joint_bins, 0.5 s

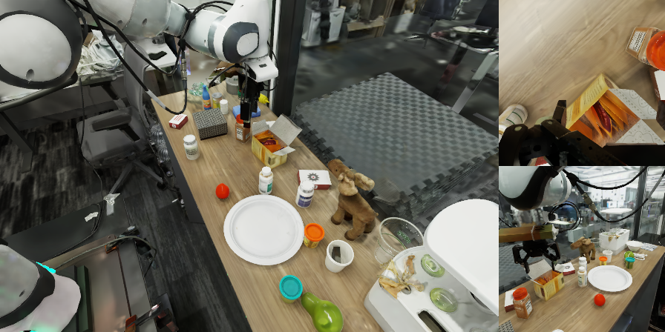R joints 18 33 3 -87 -3 119 62, 653 246 150, -3 -1 -100, 66 75 -3, 83. Camera 342 -364 644, 31 62 -72, 89 -45 0

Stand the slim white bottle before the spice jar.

105 108 131 97 129 139 55 255
